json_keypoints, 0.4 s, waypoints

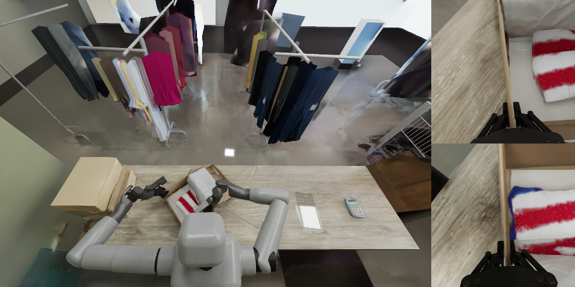R 255 30 91, -30 37 -88, 78 63 0, 7. L 420 303 91, 40 -50 -76, -78 -63 1, 7. Camera -49 -28 1214, 63 -1 -78, 0 -100 1
{"right": {"points": [291.2, -14.9, 196.3, 244.8, 21.1, 90.8, 265.8, 38.0, 90.8]}, "left": {"points": [371.6, 363.6, 182.7, 409.2, 294.5, 91.0, 430.3, 311.5, 90.9]}}

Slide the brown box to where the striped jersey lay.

{"right": {"points": [293.2, -10.8, 196.4, 249.4, 26.8, 90.7, 264.8, 39.5, 90.8]}, "left": {"points": [368.6, 368.8, 180.2, 409.3, 302.2, 88.5, 424.8, 314.9, 88.4]}}
